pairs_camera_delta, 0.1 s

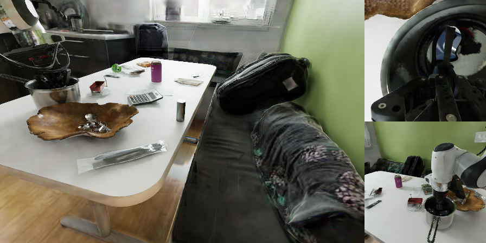R -467 -111 697, 18 86 48, -98 18 4, 7. Camera 331, 6 -87 -49

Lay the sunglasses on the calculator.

position x=-13 y=-54 z=-37 rotation rx=-0.6 ry=+0.3 rz=+0.1 grip=-7
